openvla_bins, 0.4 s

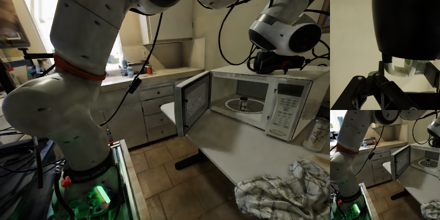R 517 -321 643, 40 -38 84, -91 -4 41, 62. Camera 468, -9 -91 -41

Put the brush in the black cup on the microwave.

128 131 129 128 128 128 61
